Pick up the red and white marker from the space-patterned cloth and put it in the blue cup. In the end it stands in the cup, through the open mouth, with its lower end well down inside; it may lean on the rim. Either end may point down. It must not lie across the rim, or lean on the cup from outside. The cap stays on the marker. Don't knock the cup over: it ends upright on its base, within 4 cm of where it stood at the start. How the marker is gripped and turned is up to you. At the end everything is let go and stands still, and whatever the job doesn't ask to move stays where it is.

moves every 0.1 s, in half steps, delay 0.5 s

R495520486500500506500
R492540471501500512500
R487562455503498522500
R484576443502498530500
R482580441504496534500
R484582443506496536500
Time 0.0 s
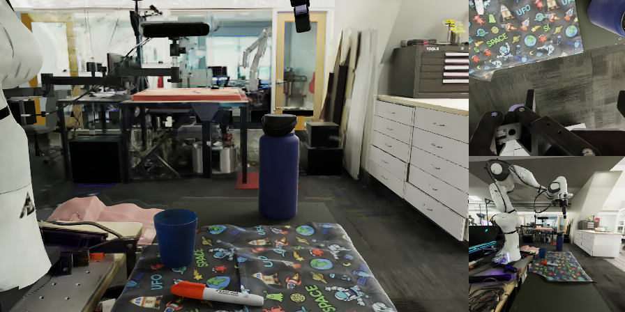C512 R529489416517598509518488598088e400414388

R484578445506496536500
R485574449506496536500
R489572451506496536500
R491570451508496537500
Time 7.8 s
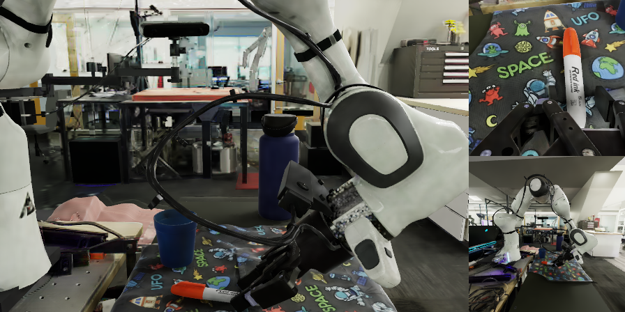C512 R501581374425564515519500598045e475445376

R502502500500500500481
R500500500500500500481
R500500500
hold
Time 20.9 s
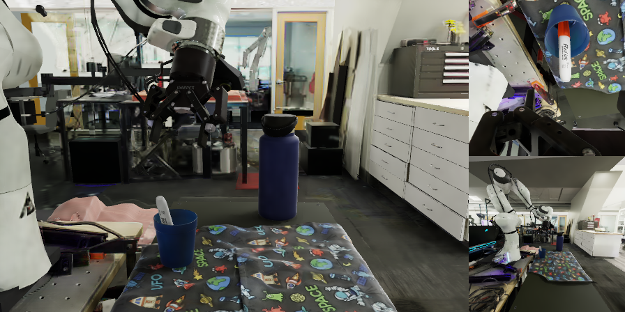C512 R474535408483589458593501464088e389417395

done
